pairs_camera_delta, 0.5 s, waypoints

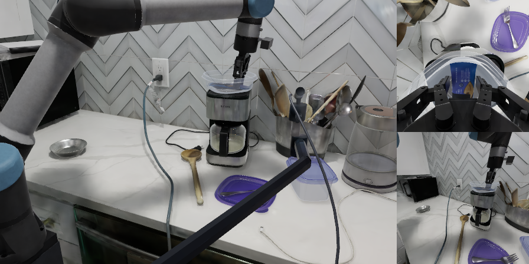R 134 -164 1117, -13 90 41, -33 35 -88, 49. Camera 544, 0 -93 -37

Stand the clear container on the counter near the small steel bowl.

position x=+0 y=-60 z=-33 rotation rx=+0.9 ry=-4.5 rz=-2.8
